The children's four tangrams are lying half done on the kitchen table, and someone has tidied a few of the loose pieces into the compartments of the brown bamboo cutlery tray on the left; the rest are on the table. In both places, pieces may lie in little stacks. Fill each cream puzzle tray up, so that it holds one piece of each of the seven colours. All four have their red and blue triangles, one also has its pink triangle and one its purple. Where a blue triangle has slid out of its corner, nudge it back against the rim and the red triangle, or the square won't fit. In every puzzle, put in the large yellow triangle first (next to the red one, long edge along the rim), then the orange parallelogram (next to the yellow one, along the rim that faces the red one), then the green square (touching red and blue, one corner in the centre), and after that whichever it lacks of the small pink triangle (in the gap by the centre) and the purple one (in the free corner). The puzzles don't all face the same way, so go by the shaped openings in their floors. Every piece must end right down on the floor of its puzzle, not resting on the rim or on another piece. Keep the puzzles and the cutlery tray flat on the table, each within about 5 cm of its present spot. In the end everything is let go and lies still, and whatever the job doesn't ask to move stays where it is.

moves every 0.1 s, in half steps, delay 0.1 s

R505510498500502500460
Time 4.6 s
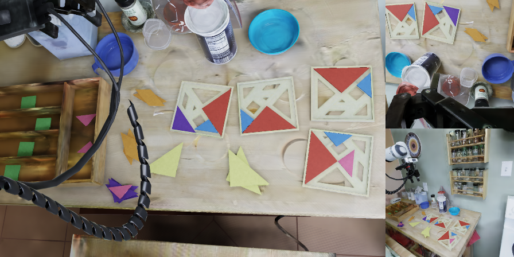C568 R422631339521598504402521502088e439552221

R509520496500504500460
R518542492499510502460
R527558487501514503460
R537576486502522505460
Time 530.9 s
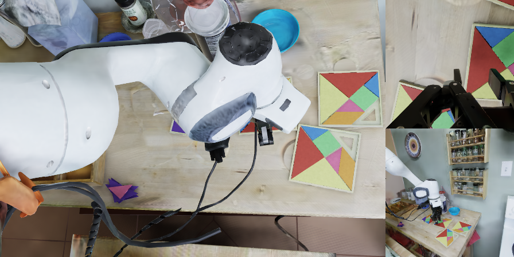C568 R492703314501600499492501600041e425562252

R491502500
R491502500
R494502499
R496502498
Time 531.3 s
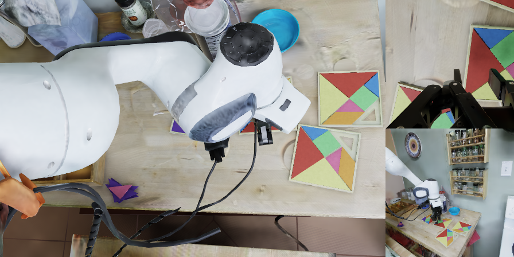C568 R491703314500600500492500600041e426562252

hold
hold
hold
hold
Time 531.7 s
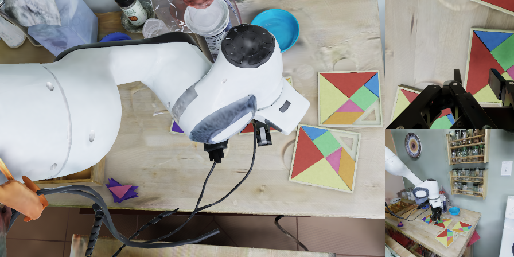C568 R490703314499600500492500600041e426562252

R504500500
R504500500
R504500500
hold
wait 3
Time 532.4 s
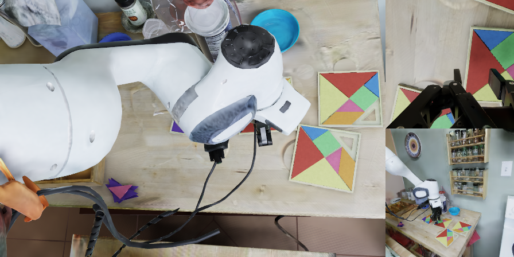C568 R491703314500600501492499600041e426562251

hold
R489500494
R480500491
R459500483
R443498479
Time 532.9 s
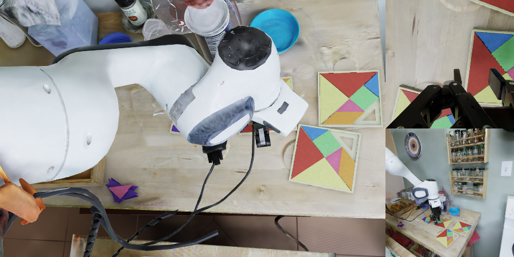C568 R489703313500600500491500600041e425561250

R426498474
R416498471
R431496476499506497500
R435494474500508496500
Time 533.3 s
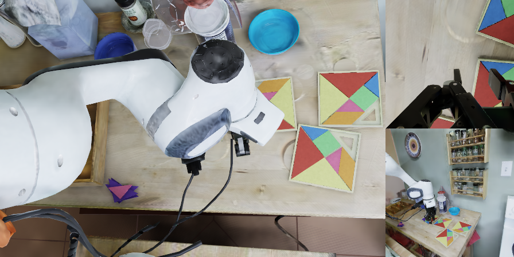C568 R478703309498600500489500599041e421560243

R435490474500508496500
R428488470500508496500
R420488468500508496500
R417486469498508495500
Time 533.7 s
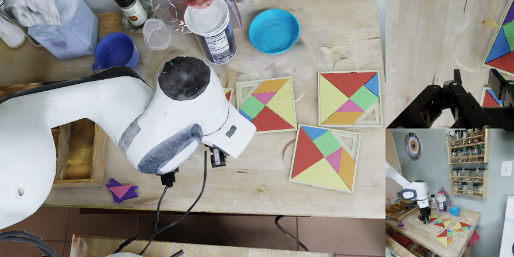C568 R466704305498600500489500599041e413561235

R417484469500506496500
R444484481500506496500
R444484481500508496500e426540422
R438486480502508496500e431542417
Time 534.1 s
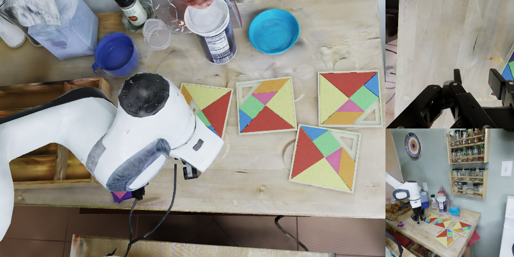C568 R454704300499600499489501599041e405563224

R424488477501508498500
R442486485502506496500
R439488483502506496500
R433490482504508497500
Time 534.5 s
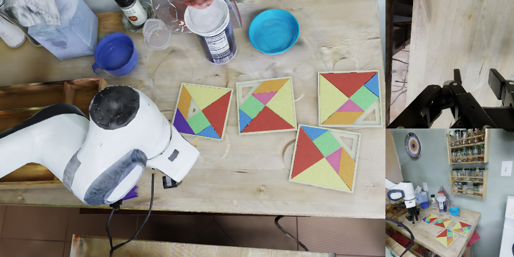C568 R443704296499600499489501599041e399567214

R421494478503508499500
R411496475503508499500e469548397
R408496473503508499500e473552394
R424496477502506496500
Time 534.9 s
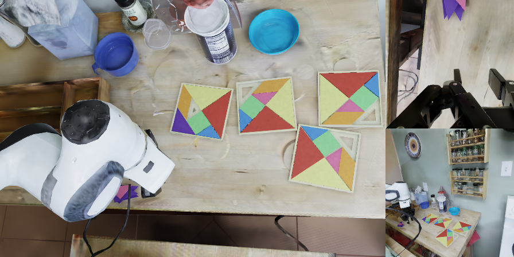C568 R432704291498600499490501599041e398570203

R426498478503506495500
R427500479502506496500
R441500484502506496500
R446500487501506498500e483546439
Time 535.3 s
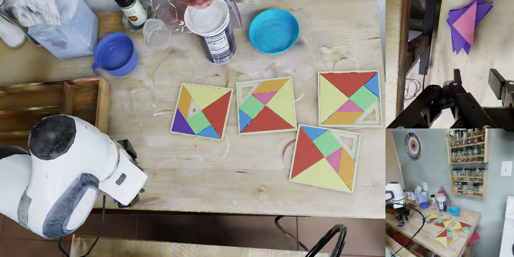C568 R421705287499600499489501599041e397573192

R451500490503508499500e483546443
R453498491503508499500
R463498496503506499500
R465498497501506498500
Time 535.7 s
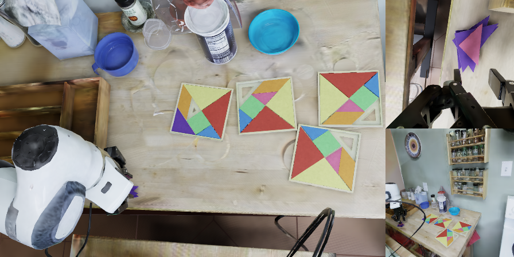C568 R415705284500600499490501599041e397576186

R467498498500506500500e479542464
R466498500500506500500e478544465
R465498502502506501500
R469498504503506499500
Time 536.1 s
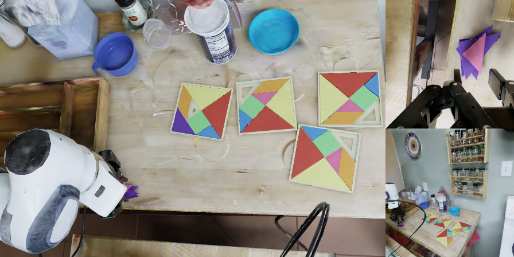C568 R412705283499600499490501599041e397579183

R468498501503506499500
R466498500501506498500
R468498501e480542469
R471498503e479540475
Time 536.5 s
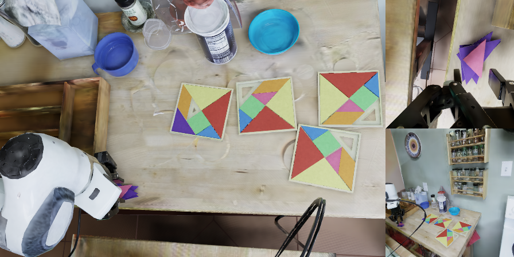C568 R410705282500600500490500599041e397581180

R478498506
R483498507
R483500507
R481500506502506501500
